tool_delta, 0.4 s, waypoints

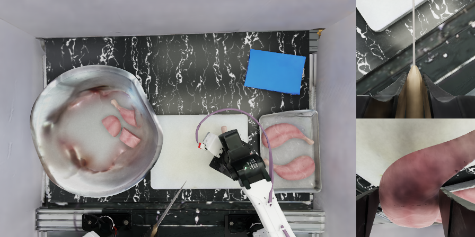R 205 759 -163, -1 100 -5, 49 5 87, 79. L -93 748 -428, 41 64 65, 84 1 -54, 20. Camera 852, -1 100 -2, 100 1 0

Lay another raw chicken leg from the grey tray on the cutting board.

R543483514496501485460 L500500500500500500480
